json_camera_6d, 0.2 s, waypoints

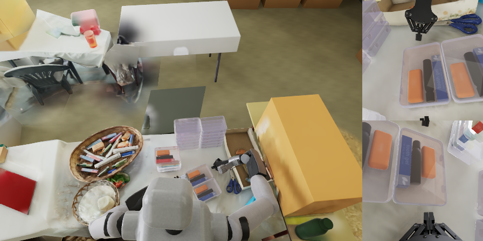R 210 311 1444, -70 36 61, -37 -92 11, 0. L 17 390 1395, 57 3 82, 40 86 -31, 0. Camera 1419, -1 -56 -83
{"right": {"position": [0.210, 0.311, 1.444], "rotation": [-0.605, 0.147, -0.783, -0.372, -0.921, 0.114], "gripper": 0.000}, "left": {"position": [0.017, 0.390, 1.395], "rotation": [0.716, -0.508, -0.479, 0.404, 0.861, -0.309], "gripper": 0.000}}

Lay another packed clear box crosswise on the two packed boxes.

{"right": {"position": [0.196, 0.283, 1.405], "rotation": [-0.590, 0.153, -0.793, -0.327, -0.943, 0.061], "gripper": 0.000}, "left": {"position": [-0.006, 0.349, 1.362], "rotation": [0.760, -0.435, -0.483, 0.358, 0.900, -0.249], "gripper": 0.000}}
